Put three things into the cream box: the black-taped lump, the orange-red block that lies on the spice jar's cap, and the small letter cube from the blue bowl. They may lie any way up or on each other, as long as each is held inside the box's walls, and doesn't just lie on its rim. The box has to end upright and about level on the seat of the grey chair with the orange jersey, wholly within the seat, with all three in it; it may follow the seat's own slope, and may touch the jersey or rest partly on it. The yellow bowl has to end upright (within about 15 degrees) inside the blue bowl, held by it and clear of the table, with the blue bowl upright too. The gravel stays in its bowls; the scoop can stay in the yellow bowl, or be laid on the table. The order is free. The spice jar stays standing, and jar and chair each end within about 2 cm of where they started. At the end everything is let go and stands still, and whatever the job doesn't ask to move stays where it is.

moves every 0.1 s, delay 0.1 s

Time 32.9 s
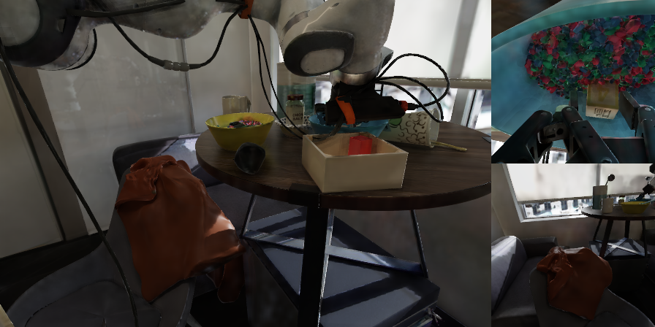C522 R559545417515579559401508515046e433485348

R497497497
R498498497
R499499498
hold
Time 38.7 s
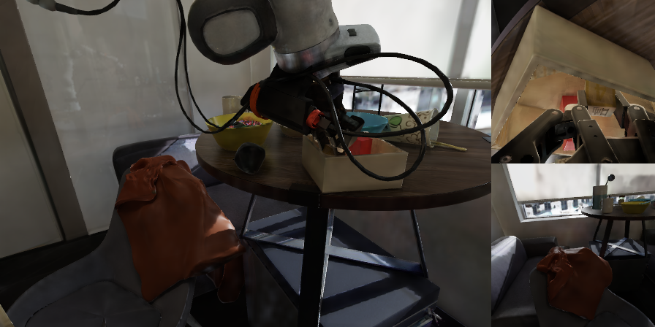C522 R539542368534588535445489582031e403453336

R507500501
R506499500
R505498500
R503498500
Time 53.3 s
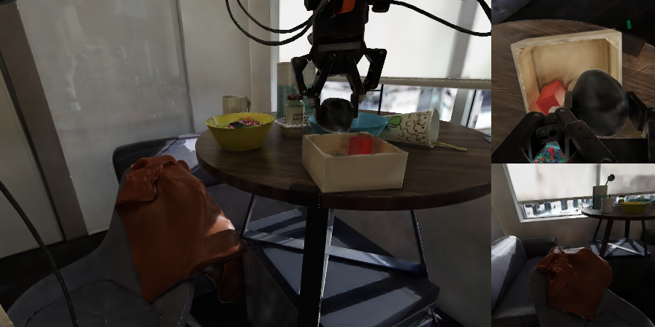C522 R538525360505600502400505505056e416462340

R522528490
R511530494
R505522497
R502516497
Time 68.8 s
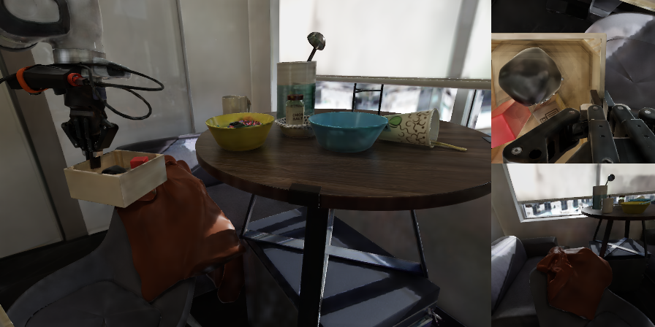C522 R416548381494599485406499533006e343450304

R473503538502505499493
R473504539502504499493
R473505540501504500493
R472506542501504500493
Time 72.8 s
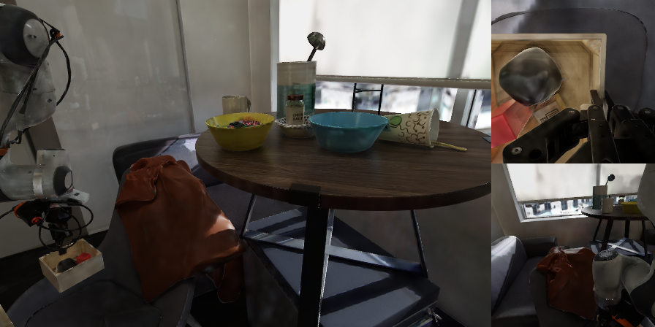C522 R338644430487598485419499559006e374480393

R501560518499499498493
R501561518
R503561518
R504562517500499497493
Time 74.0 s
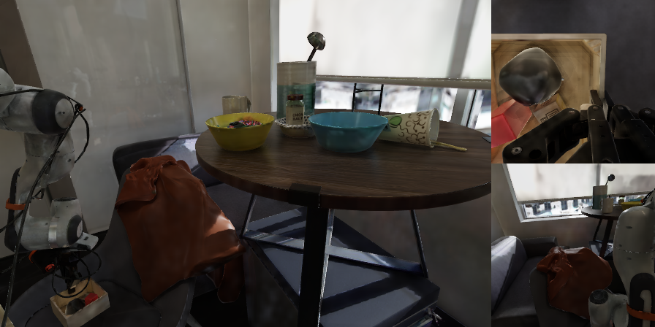C522 R333687431486598484420499560006e367520407

R511543514501497497493
R512537513500497497493
R512533512500496497493
R512529511500496496493
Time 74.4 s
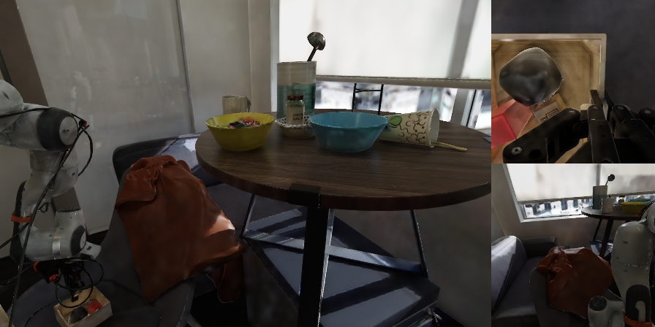C522 R333696432486598484421498561006e366529407

R512526509500496496493
R512523508500496496493
R512522508499496496493
R513522508499497496493
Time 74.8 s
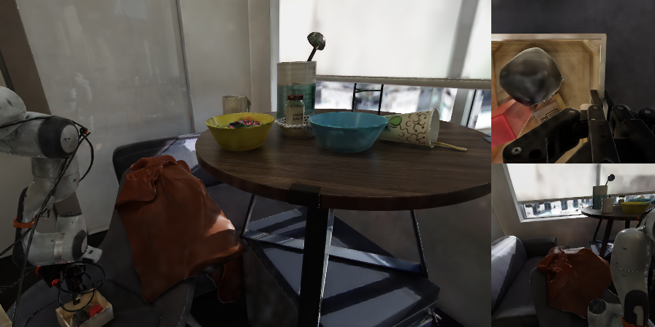C522 R332700432486598485420498561006e366534407

R513519507499497496493
R513518506499496496493
R513517506499496496493
R513515506499496496493
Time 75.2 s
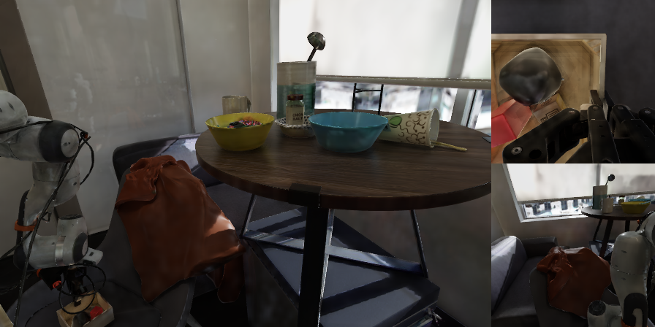C522 R332703433486598485421498561006e366536406

R514514506499496496493
R514513505499496496493
R514512505499496496493
R514511505499496496493
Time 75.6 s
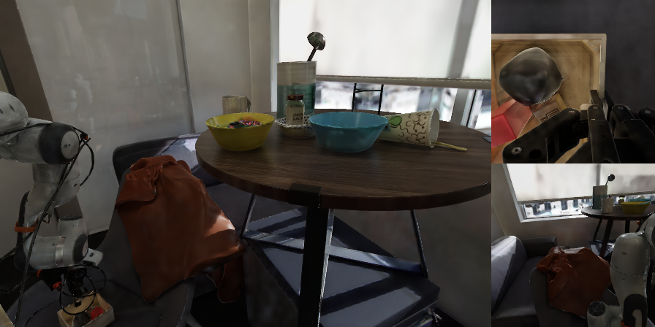C522 R332704433486598486421497561006e365537406

R513511505499496496493
R511510505498497497493
R507507504
R503504503
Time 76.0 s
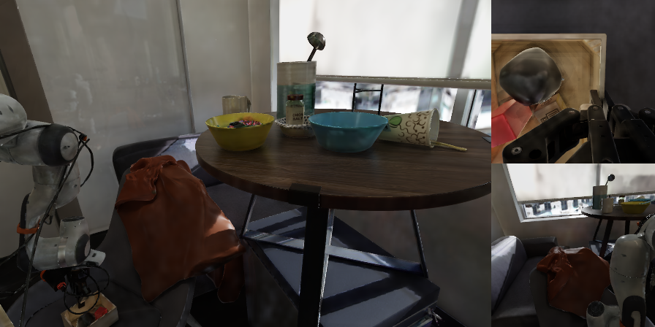C522 R335706433489598484419500558006e365539406

R501501502
hold
hold
hold
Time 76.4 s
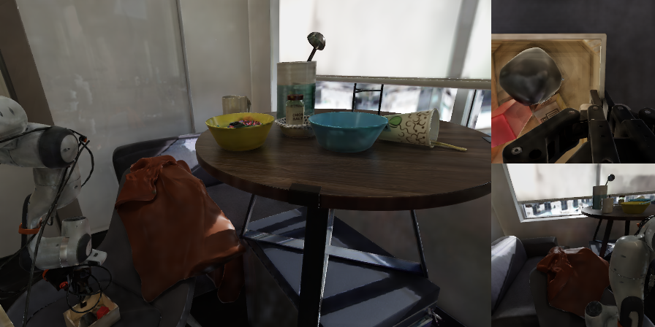C522 R336707434490598484418501558006e365540406

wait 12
R500502499
R500505499
R500506499
R500508500
R500511500
R500511501
R500514502
R500516503
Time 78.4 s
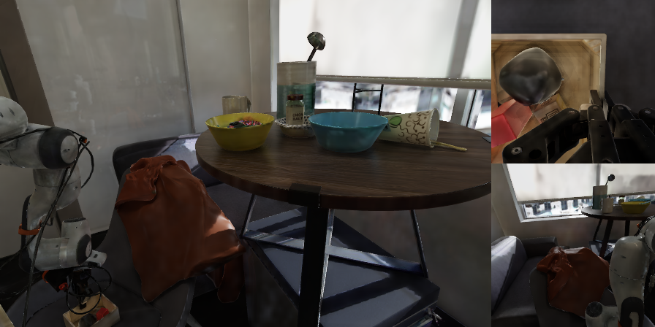C522 R336708433490598483419501558006e365541406

R500500500
R500500500
hold
hold
R500499500500500500519
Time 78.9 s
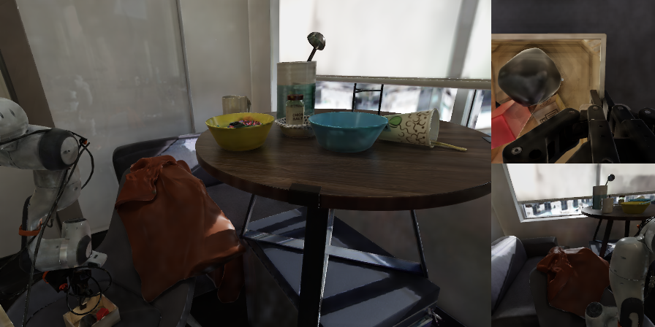C522 R336708433490598483419501558006e364541405

R500499500500500500519
R500499500500500500519
R500499500500500500509
hold
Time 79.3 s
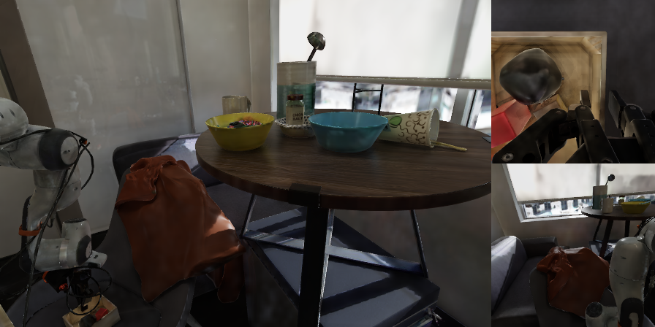C522 R336708433489598483419501558026e364541405

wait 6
R500485500
R500470500
R502447501500499499500
R505429502500498499500
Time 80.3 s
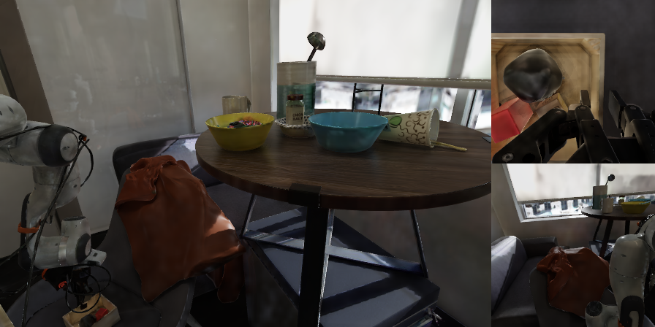C522 R336705434490598483419501558026e365537406

R511417503501496497500
R517411502500495496500
R522409500500493494500
R525410498499492493500
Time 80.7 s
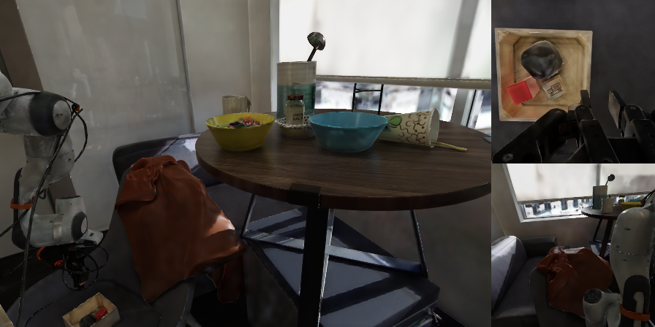C522 R337684437491598484417502555026e365517406

R526411498499492493500
R526412499500492493500
R526413500500491493500
R527414501501491493500
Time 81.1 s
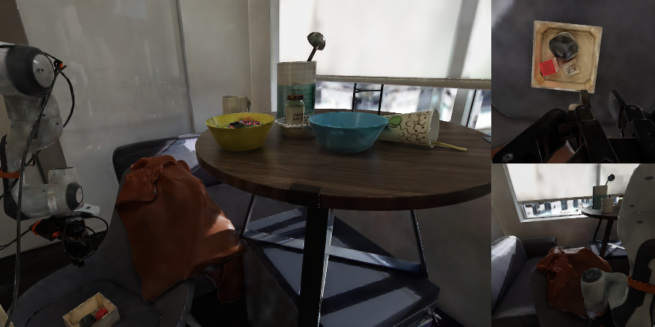C522 R343659438498599483413506549026e365493400

R530415501501491493500
R533417501501491493500
R538418500501491493500
R541420500501492493500
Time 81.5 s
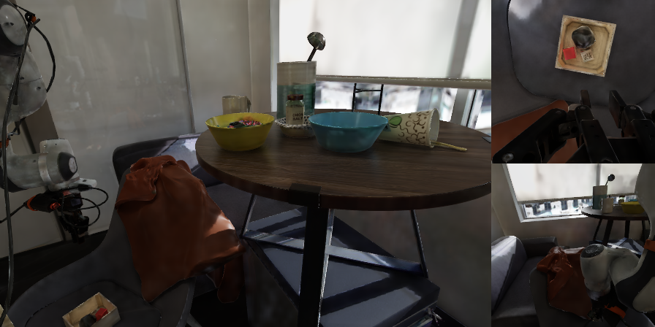C522 R350635438505599484410511542026e366474388

R545422499502492494500
R547423498502492494500
R550425496502491493500
R551426495502490493500
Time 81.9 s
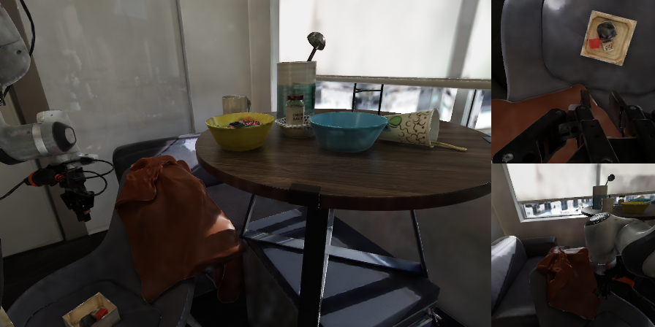C522 R363613437511598484408516535026e368459373

R554429494503490492500
R557430494503490492500
R560432493503490492500
R562433493503490492500
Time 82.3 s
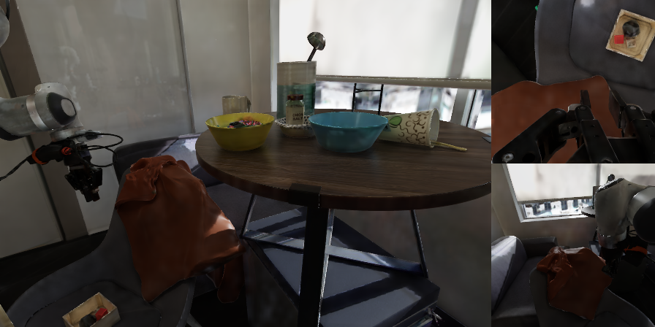C522 R377594434518597486406521527026e369450355

R563435493503490492500
R565436492503490491500
R566438491503490491500
R567439490503490491500
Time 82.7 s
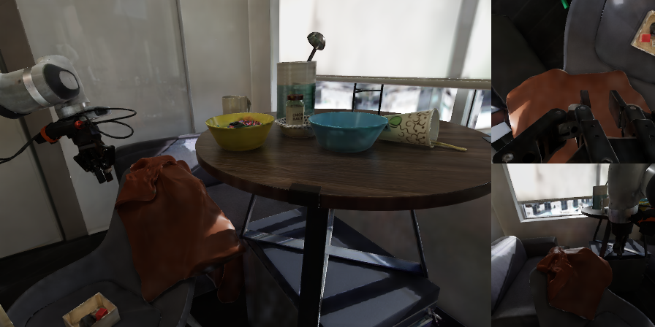C522 R394576430524596489405526519026e369445339

R568439490503491491500
R569439490502491491500
R570439490502491491500
R570438490502491491500
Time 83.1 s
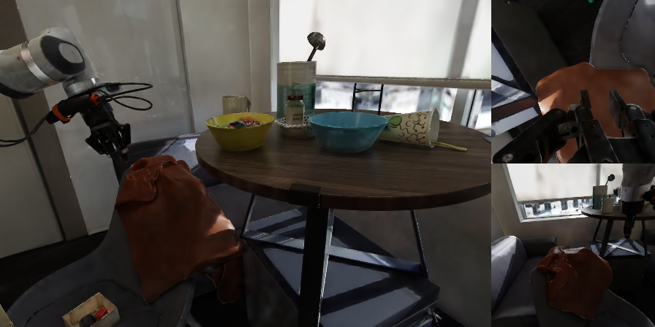C522 R412561425530595493405530511026e368444326

R572438491502491491500
R554452496502494492500
R555451497501494492500
R556453499500493491500
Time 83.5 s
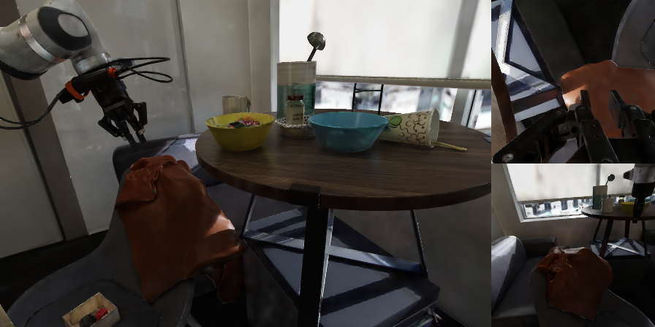C522 R428547419534594497406534505026e366444316

R563451499500493491500
R565454499501494491500
R563457500500494491500
R562462502500496492500
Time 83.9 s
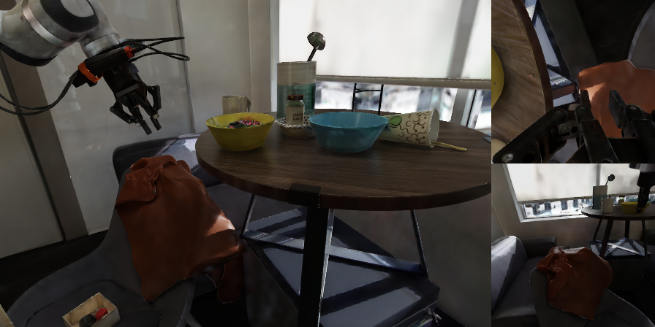C522 R441538416538593500407538499026e366445312

R559466504500497493500
R549473507500499494500
R547478509500499494500
R545482511500500494500
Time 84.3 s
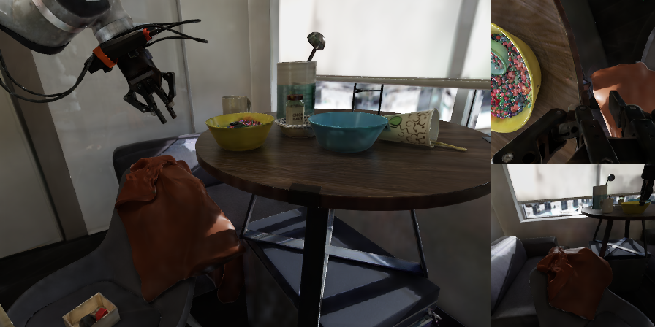C522 R452531414539592502408539496026e366445312

R544484512500500495500
R540485513500500495500
R538487513500500495500
R535487514500500495500
